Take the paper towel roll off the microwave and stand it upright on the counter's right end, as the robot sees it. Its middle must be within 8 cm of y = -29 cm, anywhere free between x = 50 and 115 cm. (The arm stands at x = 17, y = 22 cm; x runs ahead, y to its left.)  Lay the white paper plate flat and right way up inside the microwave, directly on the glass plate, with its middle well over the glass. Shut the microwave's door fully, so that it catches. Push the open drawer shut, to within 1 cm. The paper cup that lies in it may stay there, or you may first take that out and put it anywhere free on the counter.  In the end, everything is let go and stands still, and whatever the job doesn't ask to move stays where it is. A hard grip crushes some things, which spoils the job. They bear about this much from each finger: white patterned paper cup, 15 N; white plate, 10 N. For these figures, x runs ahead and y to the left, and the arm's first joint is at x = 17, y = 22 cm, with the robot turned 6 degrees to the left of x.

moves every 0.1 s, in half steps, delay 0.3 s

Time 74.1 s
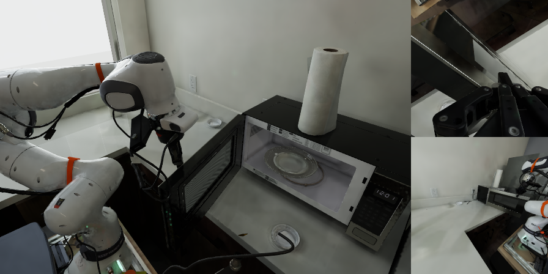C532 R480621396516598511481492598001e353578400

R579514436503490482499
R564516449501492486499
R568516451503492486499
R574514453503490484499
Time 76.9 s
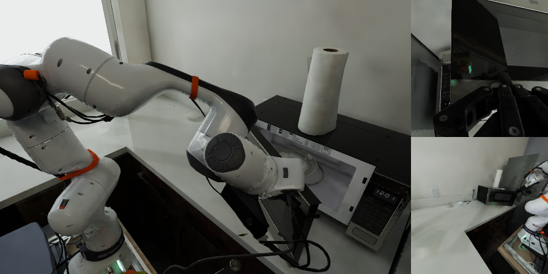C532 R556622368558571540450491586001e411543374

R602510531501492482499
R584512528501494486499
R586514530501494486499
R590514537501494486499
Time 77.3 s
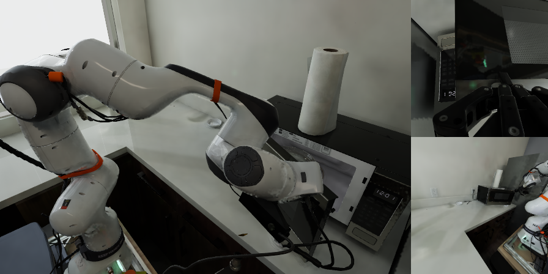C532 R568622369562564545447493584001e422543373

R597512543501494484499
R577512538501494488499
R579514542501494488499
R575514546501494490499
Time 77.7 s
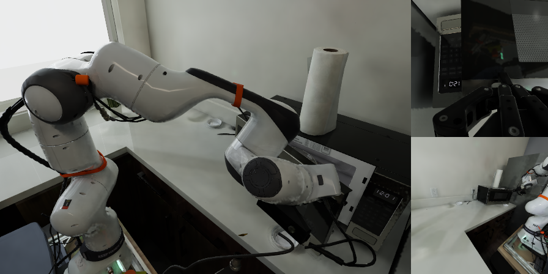C532 R580622372566558548444495583001e433545372

R573512547501494490499
R567512549501494492499
R547512542500494496499
R537512541
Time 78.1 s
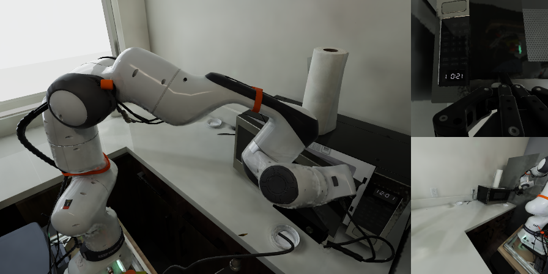C532 R591623374569552550443498582001e442547372

R531510540
R527510542
R525510544
R521512542
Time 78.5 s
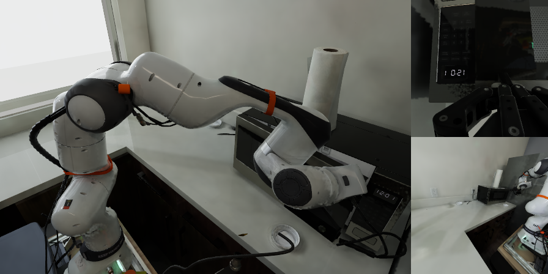C532 R598623377570550551441499581001e448550373

R521512540
R519512538
R519512538
R515512535
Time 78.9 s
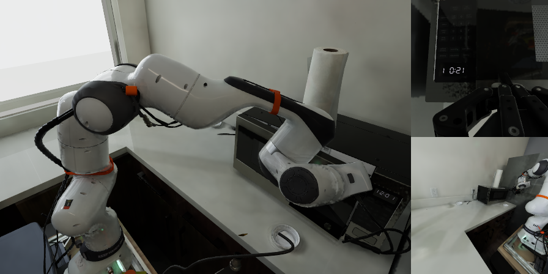C532 R601623379570549552440500580001e451551373

R510512533
R506512531
R502512528
R502512528
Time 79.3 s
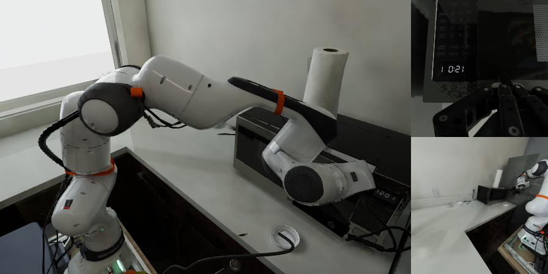C532 R604623380570549552440500580001e453552373

R502512528
R502512524
R501508514
R500506504
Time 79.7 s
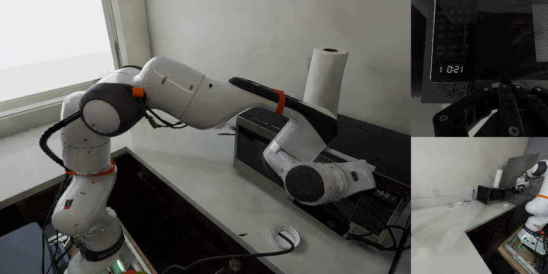C532 R604623382569549553440500580001e453552373

hold
hold
hold
hold
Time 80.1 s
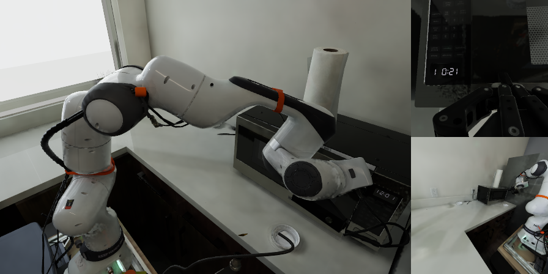C532 R605624384569550552441499580001e454552374

hold
R507502511
R515502517
R518500521
R518500521
R518498521
R518500521
R518500521
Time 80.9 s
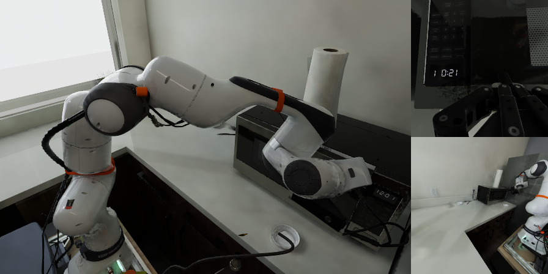C532 R605624384570550551441499581001e454552375

R518500521
R520498522
R520498524
R520498524
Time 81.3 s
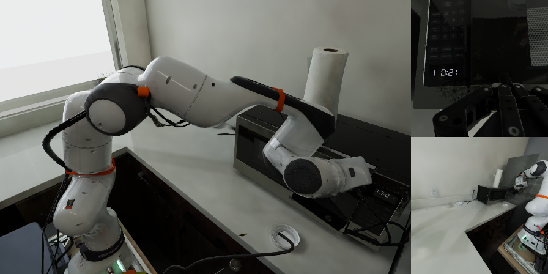C532 R606624385570550551442499581001e454553375

R520498524
R522500524
R522500526
R522500526
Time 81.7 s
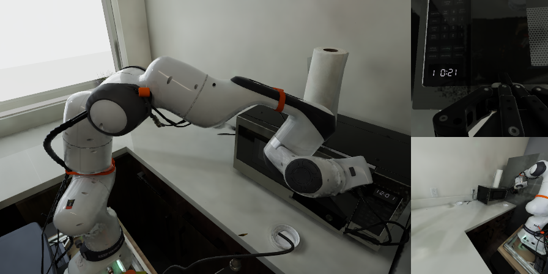C532 R606624385570550551442499581001e455553375

R522500526
R522500526
R520500526
R520500526
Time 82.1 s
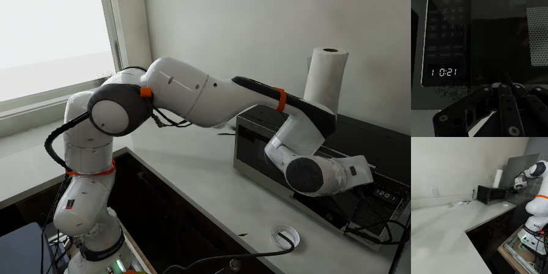C532 R607624386570550551442499581001e455553375

R520500526
R520500524
R516500523
R515500521
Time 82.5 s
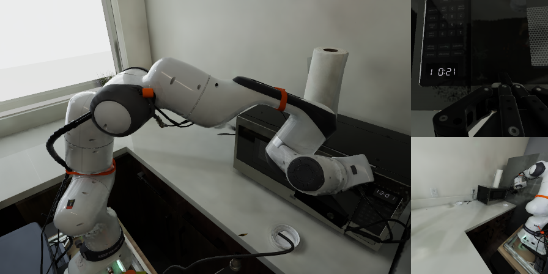C532 R608624387570550551442499581001e456554375

R513500519
R511498517
R511498515
R509498513
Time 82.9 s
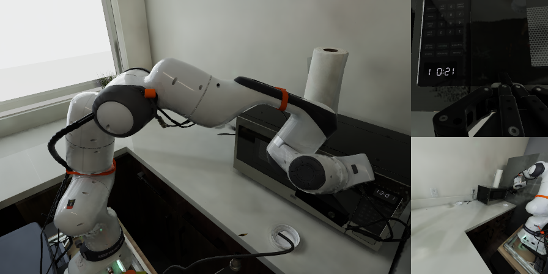C532 R609625388570550551442499581001e457554376

R507496513
R507496513
R507496513
R507496513
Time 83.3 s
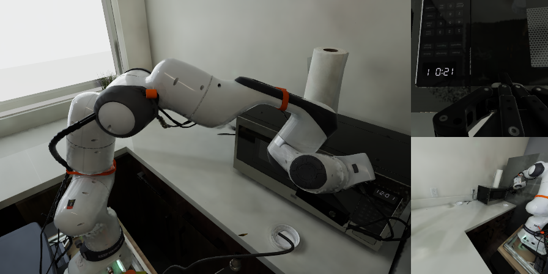C532 R609625388570551551441500581001e457554376

R507496513
R507496513
R507496513
R507496513
R507496513
R484486495
R463474479
R440464464
R437462461
R407440459500502502514
R382420465500504506500
R372396497497508510509
R372380523495510512500
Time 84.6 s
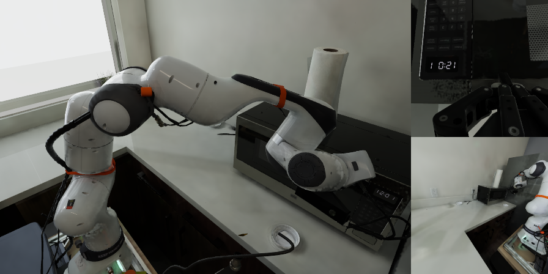C532 R608621386570550550442501581002e454552375

R378376547493514514506
R383382562493516516508
R389390562493518516515
R394398556493518516508
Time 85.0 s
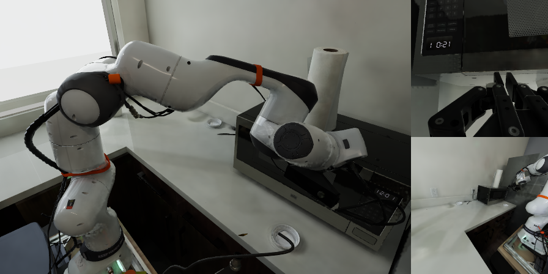C532 R597606387570554547444499583013e441547375

R398402549493520516515
R403404543491520517508
R403406539491520517514
R405406537491518519508
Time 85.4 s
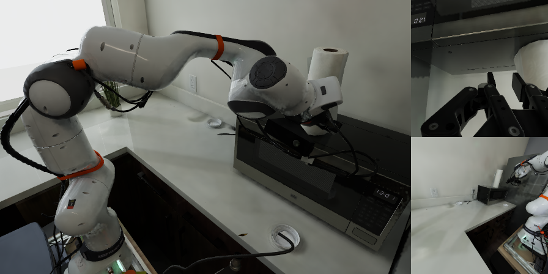C532 R585585402569560540451498587030e425543377

R413400536490518521514
R421398536488520521508
R451394537489518519512
R481390537491518519505
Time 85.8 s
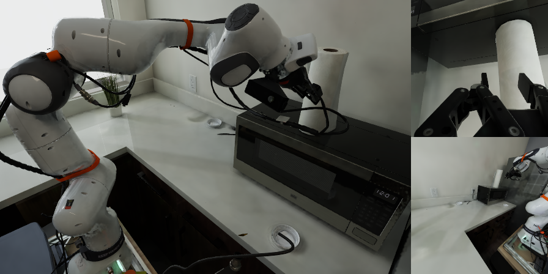C532 R574568414568565533458498591046e415543379

R532398528493514516505
R579408522493510514500
R619420515495506510500
R636430510497504510500
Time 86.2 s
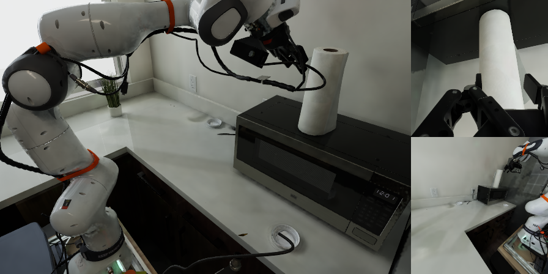C532 R565549425566570526465499594059e414543382

R612452498499502508500
R577460490504502506500
R537466483
R507482482
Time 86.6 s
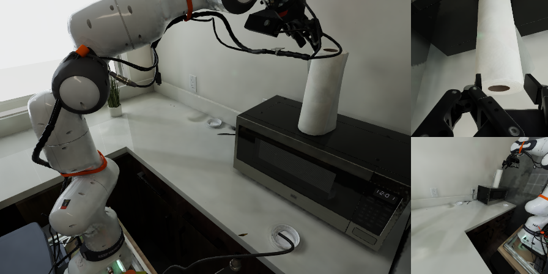C532 R578538431565573521468501595059e433545382

R493492485496500506500
R489500485494500506500
R489506485494500506500
R493506485496500504500
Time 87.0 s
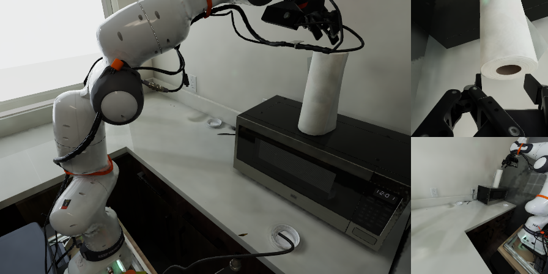C532 R586533431565572523468498595059e447549382

R497506490
R499506492
R501504492
R500502494
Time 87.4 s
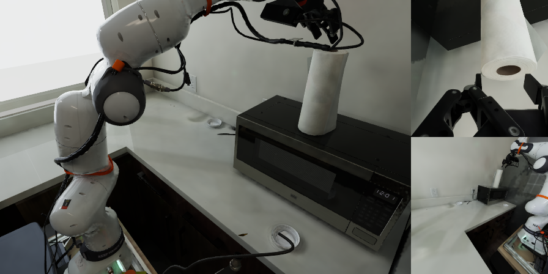C532 R585533430564574522468499595059e448550382

R500502494
R498500496
hold
hold
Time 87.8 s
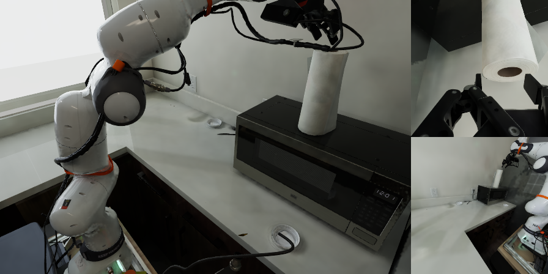C532 R585534430563574522468499595059e448550382

hold
hold
hold
R522512504500502502500
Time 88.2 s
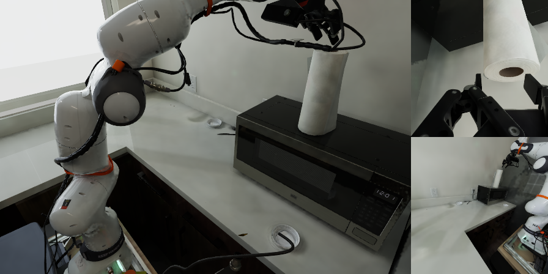C532 R585534429563574522468500595059e448550382

R544522507
R545522509
R555524514
R555522518504502502500
R551518520
R543520521
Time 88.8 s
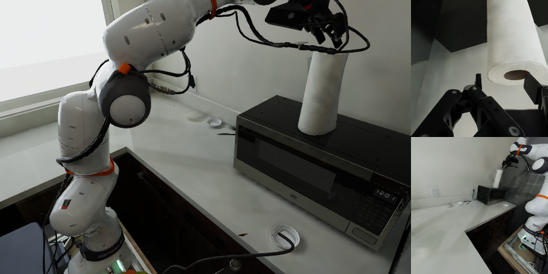C532 R589537429563575520468501595059e451551382

R535520521
R525518518
R519510515
R517510515
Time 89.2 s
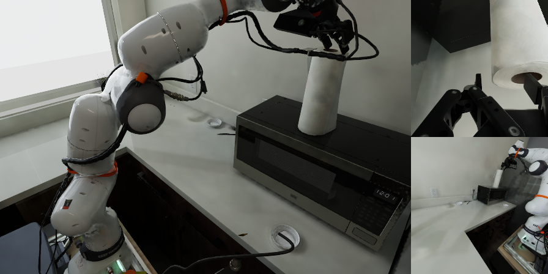C532 R594540429562576520468501595059e457555383

R521516518
R523520518
R523526518
R521526518
R519526517
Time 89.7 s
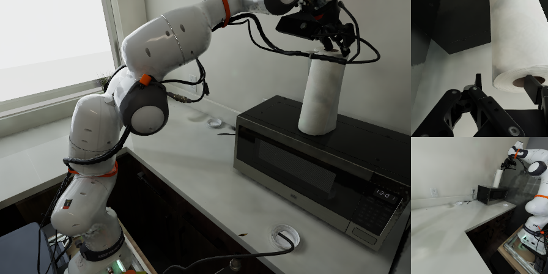C532 R596542430562576521468500595059e459556383

R515528515
R515528515
R515528515
R515528515
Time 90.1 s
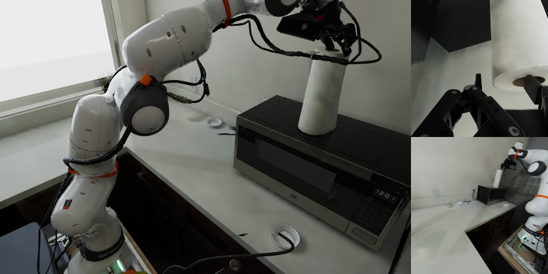C532 R597542430563575521468500595059e459556383

R513522513
R508502507
R500488498
R494482496
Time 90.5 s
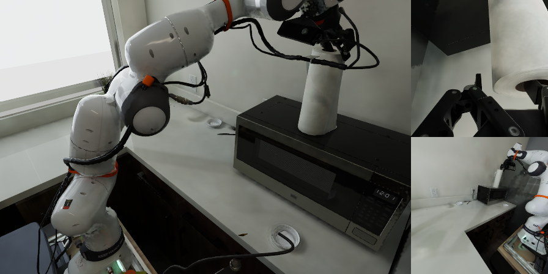C532 R598546432561576522468499595059e460556383

R494484494
R494486496
R496492498
hold
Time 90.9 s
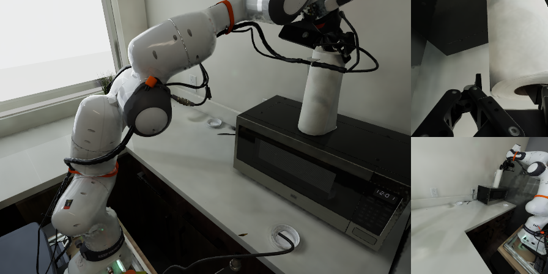C532 R599547433562575521469499595059e460557384

hold
hold
hold
R500502500498500502460
